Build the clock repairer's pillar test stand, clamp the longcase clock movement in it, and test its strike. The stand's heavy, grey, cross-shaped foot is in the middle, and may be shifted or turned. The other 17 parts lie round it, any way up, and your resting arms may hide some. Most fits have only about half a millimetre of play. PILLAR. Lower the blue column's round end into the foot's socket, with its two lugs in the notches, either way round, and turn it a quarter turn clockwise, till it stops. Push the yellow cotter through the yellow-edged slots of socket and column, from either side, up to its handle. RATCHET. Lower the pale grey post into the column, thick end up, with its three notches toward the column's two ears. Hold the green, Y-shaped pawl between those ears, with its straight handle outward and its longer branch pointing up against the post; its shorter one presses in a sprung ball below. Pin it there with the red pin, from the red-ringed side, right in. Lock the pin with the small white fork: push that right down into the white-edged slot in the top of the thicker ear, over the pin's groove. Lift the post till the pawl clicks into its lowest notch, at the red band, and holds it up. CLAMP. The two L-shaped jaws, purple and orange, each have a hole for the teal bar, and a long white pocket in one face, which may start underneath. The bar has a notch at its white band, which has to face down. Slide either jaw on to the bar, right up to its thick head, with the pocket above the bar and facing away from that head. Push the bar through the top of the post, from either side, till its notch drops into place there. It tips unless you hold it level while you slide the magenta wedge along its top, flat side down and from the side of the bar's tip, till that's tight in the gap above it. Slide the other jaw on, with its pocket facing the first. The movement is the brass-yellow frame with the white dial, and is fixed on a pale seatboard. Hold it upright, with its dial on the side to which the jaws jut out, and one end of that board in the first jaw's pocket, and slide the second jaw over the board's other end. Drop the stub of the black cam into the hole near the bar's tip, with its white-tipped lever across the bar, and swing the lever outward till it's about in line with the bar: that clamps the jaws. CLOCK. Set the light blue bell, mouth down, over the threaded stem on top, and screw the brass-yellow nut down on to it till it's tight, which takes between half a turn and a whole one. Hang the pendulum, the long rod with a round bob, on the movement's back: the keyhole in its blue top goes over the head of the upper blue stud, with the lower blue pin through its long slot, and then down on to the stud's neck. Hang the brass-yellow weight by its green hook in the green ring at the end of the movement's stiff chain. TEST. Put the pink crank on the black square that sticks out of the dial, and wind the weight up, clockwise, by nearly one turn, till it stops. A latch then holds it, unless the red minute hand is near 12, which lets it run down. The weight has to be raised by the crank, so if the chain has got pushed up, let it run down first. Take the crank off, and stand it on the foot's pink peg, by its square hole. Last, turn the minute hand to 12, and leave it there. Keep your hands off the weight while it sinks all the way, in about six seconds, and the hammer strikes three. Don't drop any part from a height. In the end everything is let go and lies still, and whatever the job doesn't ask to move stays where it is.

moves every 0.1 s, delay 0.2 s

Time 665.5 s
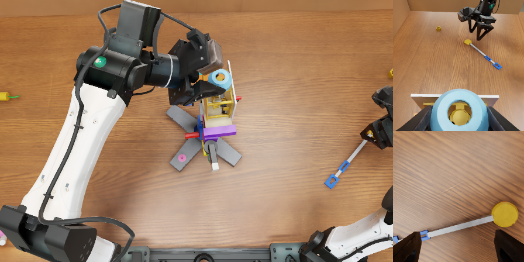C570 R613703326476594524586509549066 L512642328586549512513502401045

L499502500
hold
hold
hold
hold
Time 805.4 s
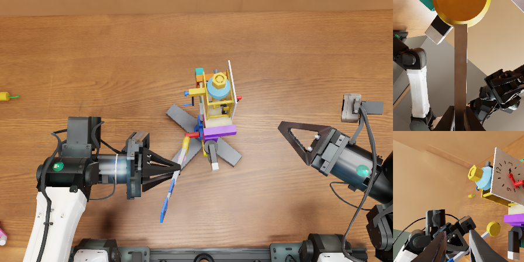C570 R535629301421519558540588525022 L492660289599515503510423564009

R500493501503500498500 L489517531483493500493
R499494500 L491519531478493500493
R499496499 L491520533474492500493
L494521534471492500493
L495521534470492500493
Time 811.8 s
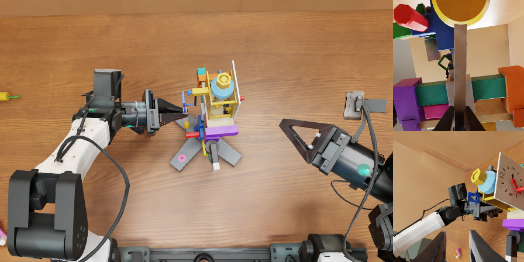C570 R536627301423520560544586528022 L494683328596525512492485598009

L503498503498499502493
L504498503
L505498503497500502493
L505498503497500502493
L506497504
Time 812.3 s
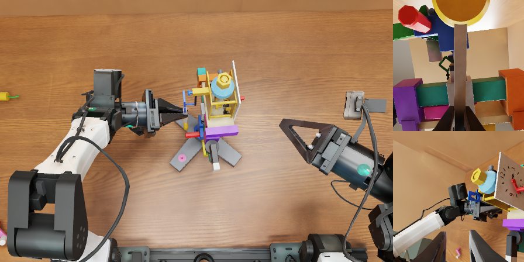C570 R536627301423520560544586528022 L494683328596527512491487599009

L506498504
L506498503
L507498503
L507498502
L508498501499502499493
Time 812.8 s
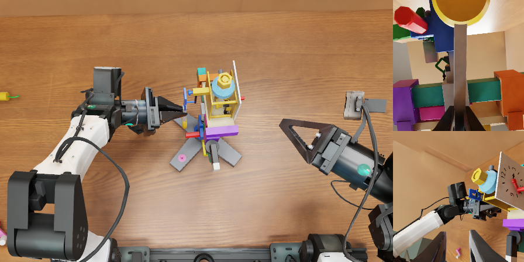C570 R536627301423520560544586528022 L494683329595529513490487599009

L508498499499503499493
L508498498499503499493
L509498497499503499493
L509498498500503499493
L509498498499503499493
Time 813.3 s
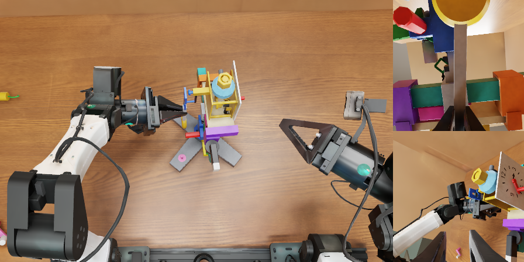C570 R536627301423520560544586528022 L493683329594530514490487599009

L508498498499503499493
L509498498500503499493
L509498498500503499493
L509498498500503499493
L508498498500503499493
L508498498500503499493
L509498498500503499493
L508498498500503498493
L508498498500503499493
L508498498499503499493
L508498498500503498493
L505498498497502499493
L502498497495501499493
L499498497494500499493
L497498499494499499493
L494498501494499499493
L494497502496499499493
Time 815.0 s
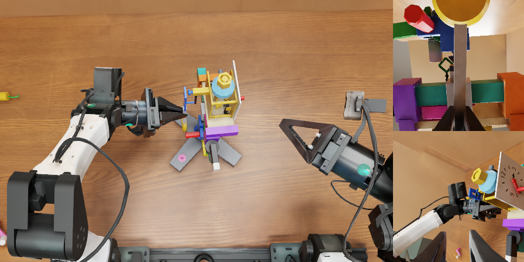C570 R536627301423520560544586528022 L494683328595530512490492599009

L495497504497498499493
L496497504497498498493
L496497505497498498493
L496497505497498498493
L496497505497498498493
L496497505497498498493
L496497505497498498493
L496497504498499498493
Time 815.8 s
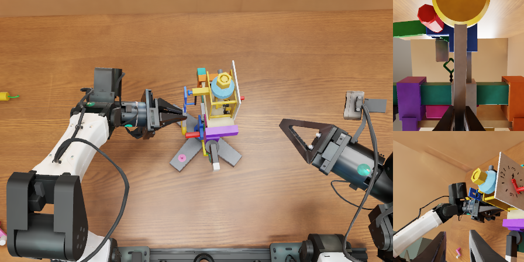C570 R536627301423520560544586528022 L493683326594531510490497599009

L496497504
L497497503
L498498501
L498498500
hold
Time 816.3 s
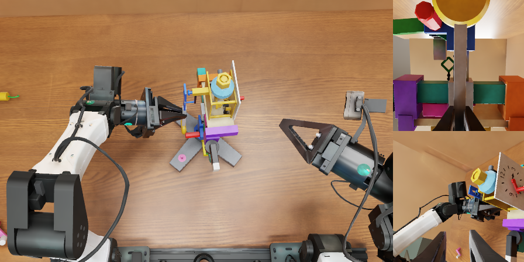C570 R536627301423520560544586528022 L493683327594532511489499599009

hold
hold
hold
hold
hold
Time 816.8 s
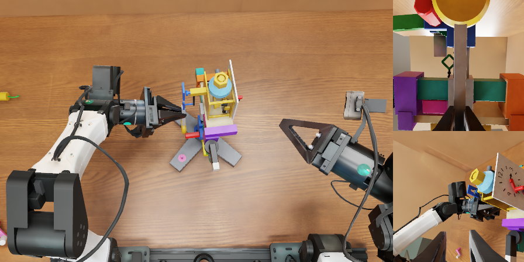C570 R536627301423520560544586528022 L493682327595530510490500599009

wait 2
R493511507500502498500
R485523514501504496500
R488527517500505496500
R490537520497510496500
R487539520498512496500
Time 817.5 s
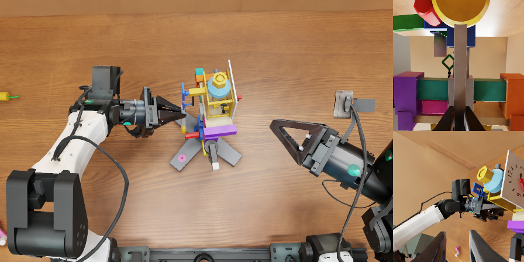C570 R531628301421519558544584533022 L493682327595530510490499599009

R485542519498512496500
R486543517498515496500
R485543514500516497500
R488539511500515497500
R492539507500517498500
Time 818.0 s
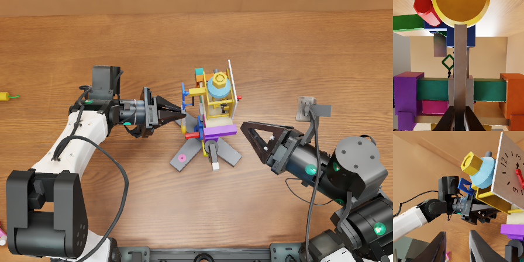C570 R520640304423521561548581533022 L493682327595530510490499599009

R494535503501516500500
R496534501500515500500
R502527504500514499500
R504523503500513500500
R505521501500511500500
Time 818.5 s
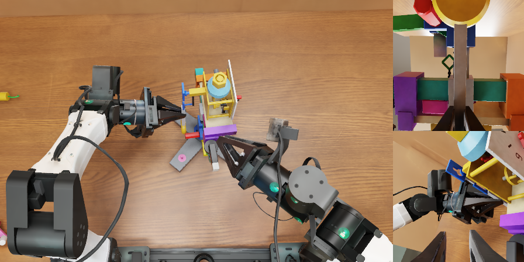C570 R512651302429519568551580531022 L493682327595530510490499599009

R504522499500510500500
R505518500500509501500
R505517501500508500500
R505517501500507500500
R504516500500506500500
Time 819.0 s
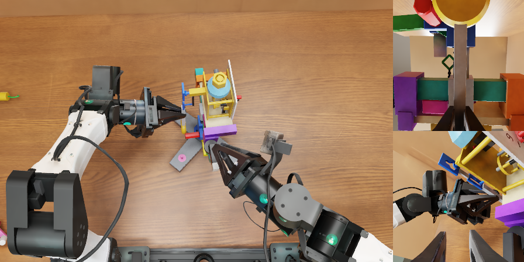C570 R510656300434516573551581529022 L493682327595530510490499599009

R503517499500506500500
R504515500499506500500
R505514502499505499500
R505512503499505499500
R504512503499504498500
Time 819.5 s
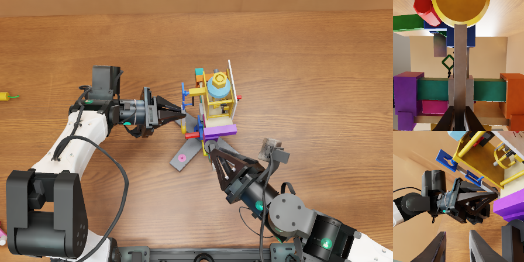C570 R509657298436514575551581528022 L493682327595530510490499599009

R504512503499503498500
R504512503499503498500
R503510502
R502506502
R501503501
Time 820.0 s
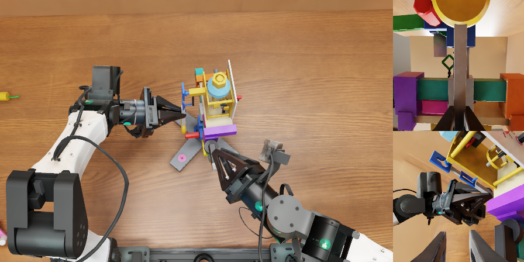C570 R510659298438515577552581526022 L493682327595530510490499599009

R500502500
hold
hold
L499502500505500498493
L498503500510500496493
L498504497507500497493
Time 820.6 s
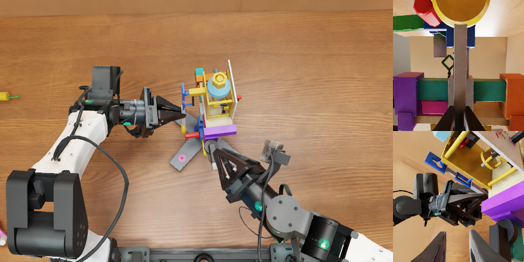C570 R511660299439516578553581525022 L493682328595530511490498599009

L500501494
L501497494
L501496495
L501496495
L501496495
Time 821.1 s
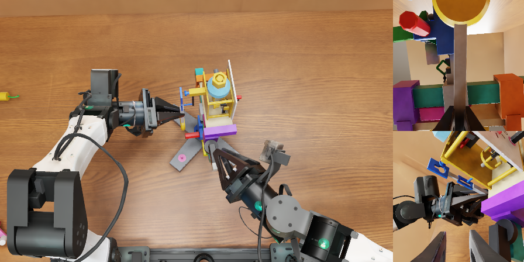C570 R511660299439516578553581525022 L492684329595528514488491599009

L501495496
L501495498
L501495499
L500496499
L500498499
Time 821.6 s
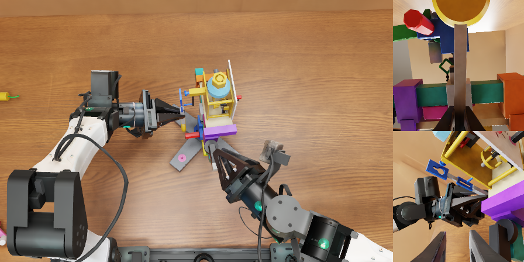C570 R511660299439516578553581525022 L492684328596527513489491599009

hold
hold
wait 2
L500500499498500500493
L499500499
L499500500
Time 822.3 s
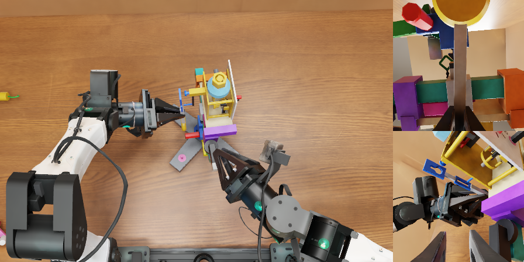C570 R511660299439516578553581525022 L492683327596526513489490599009

hold
hold
hold
hold
hold
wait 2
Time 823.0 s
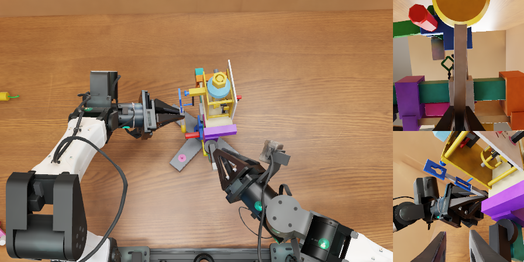C570 R511660299439516578553581525022 L492683327596526512489493599009

L500499502
L500499502
L500499502
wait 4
L501502500
L502502500
L501502500
L501502500
L501502499
L501502499
L501502499
L501502499
L501503499
L501503499
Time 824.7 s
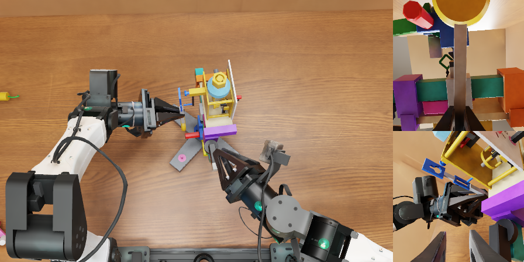C570 R511660299439516578553581525022 L492683328596526513489491599009

L501503499
L501503499
L500503499
L500503499
L500503499
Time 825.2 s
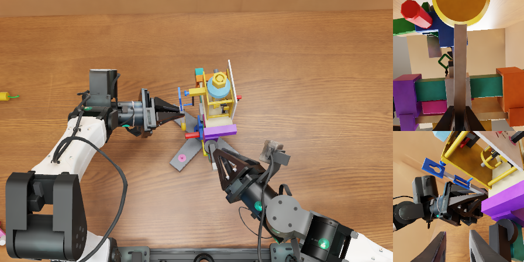C570 R511660299439516578553581525022 L492682328596526513489491599009

L501502499
L502501500500500500493
L503500501502501501493
L505501501503501501493
L506500501504502501493
L507500500505502501493
L507501500505502501493
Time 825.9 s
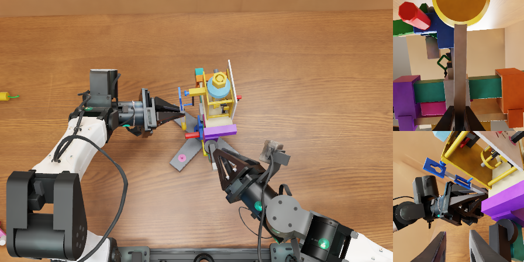C570 R511660299439516578553581525022 L492683328596526513489490599009

L508501500506502502493
L506502499503501502493
L504502499
L503501499
L503501499
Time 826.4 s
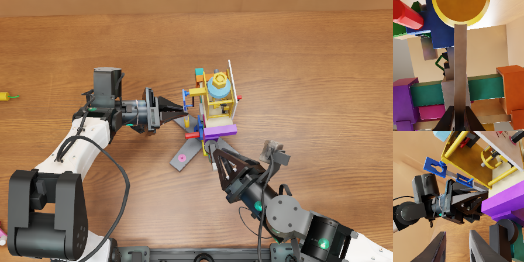C570 R511660299439516578553581525022 L494682329596525513491485598009

L503501499
L503500499
L502500499
hold
hold
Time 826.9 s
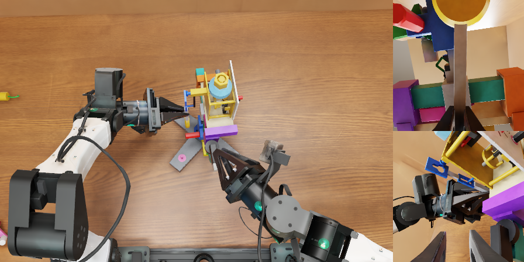C570 R511660299439516578553581525022 L495683328596526513491485598009

hold
L498499500
L495499501499500500493
L495499501
L495497503499500499493
L496496504500501499493
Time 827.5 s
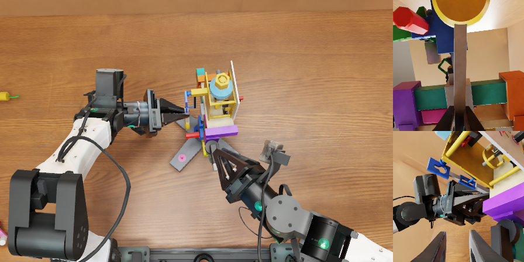C570 R511660299439516578553581525022 L495684328595527512491487599009

L497495504499501499493
L497494506500501499493
L497494506500501499493
L497494506500502499493
L497494506500502498493
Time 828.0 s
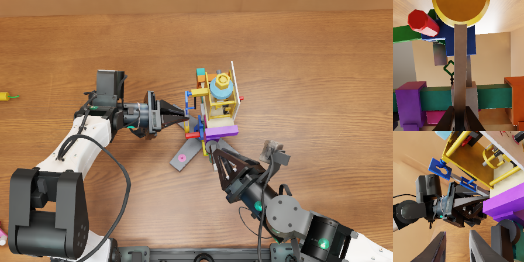C570 R511660299439516578553581525022 L495685326595529510493491599009

L497493507501501498493
L496493506500501498493
L496493506
L496493507500501498493
L496493507
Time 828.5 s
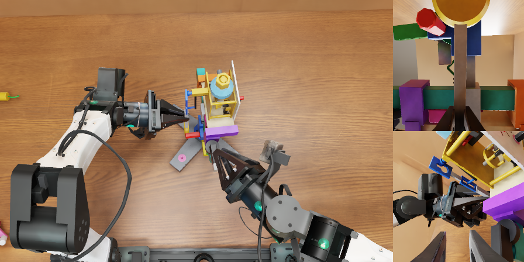C570 R511660299439516578553581525022 L495685326595529506495496600009

L496493507500501498493
L496493506499501498493
L496493506
L497493506
L497493506
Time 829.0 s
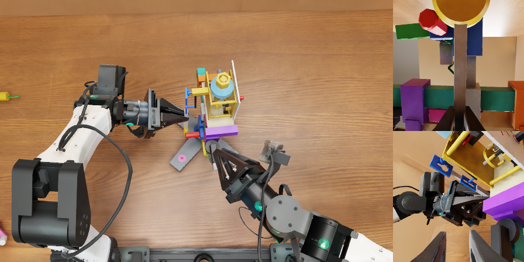C570 R511660299439516578553581525022 L494685326595530504496498600009

L497493506
L497493506
L497493505
L498495503
L499497502
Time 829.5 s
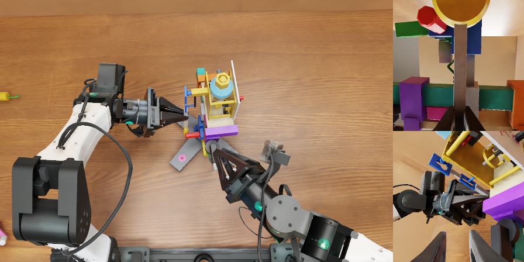C570 R511660299439516578553581525022 L494684327596529504496499600009

hold
hold
hold
hold
hold
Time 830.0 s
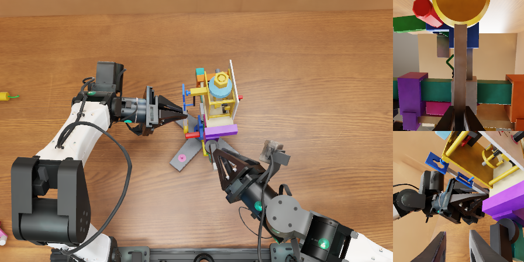C570 R511660299439516578553581525022 L494683327596527504496499600009

L500501501499501500493
L500502501
hold
hold
hold
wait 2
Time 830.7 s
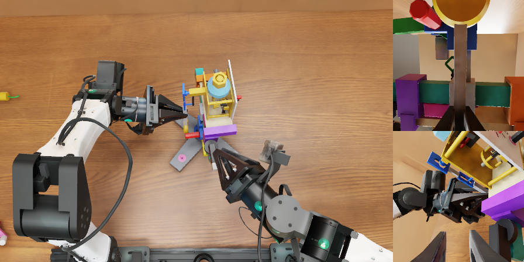C570 R511660299439516578553581525022 L494683328596527503497499600009

L502499500
L504499500
L505500499
L506500499
L506501497498500499493
L507501496497500499493
